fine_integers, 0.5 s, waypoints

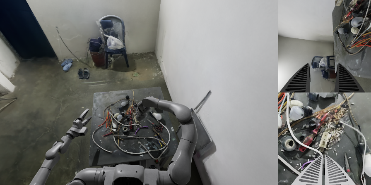R 525 -35 111, 19 8 -98, 64 -77 6, 3. L 508 411 222, 94 -27 -22, -25 -6 -97, 79. Camera -83 -39 1281, 63 1 -78, 4 -100 1
52539,-3485,11089,-29259,-10717,-3258,282,50818,41074,22155,-13210,15444,-13551,7875

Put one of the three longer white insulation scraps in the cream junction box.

69645,-15065,11596,-30012,-3843,-7794,0,50801,41081,22140,-13216,15444,-13558,8022
